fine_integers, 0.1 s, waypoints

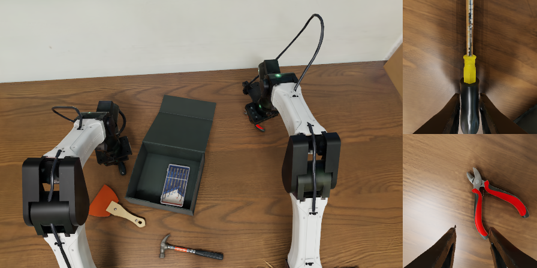R 508 -234 61, 18 7 -98, 36 -93 -1, 36. L 399 231 16, -2 0 -100, 28 -96 -1, 19. Camera 42 -17 870, 46 -3 -89, -7 -100 0
50769,-23357,6055,-30337,-5720,-2920,3627,39937,23070,1621,-31036,-4428,231,1945

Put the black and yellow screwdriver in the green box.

50732,-23383,6048,-30435,-5675,-2869,3488,39946,23072,1639,-31068,-4431,129,368
